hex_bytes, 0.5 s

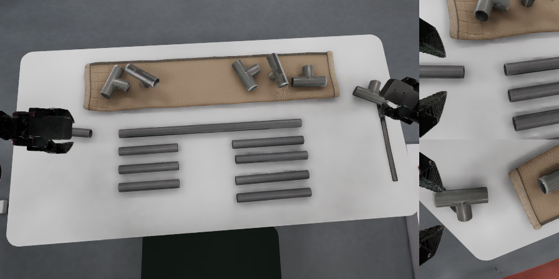R 548 757 307, 10 84 54, 40 -53 75, 51. L -362 760 190, 18 97 19, -2 20 -98, 52. Camera 842, 3 97 22, 100 -3 0

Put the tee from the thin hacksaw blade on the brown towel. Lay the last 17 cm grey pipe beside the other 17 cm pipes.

7908067FB7C67FF77C7127417C57DE8047D080B703
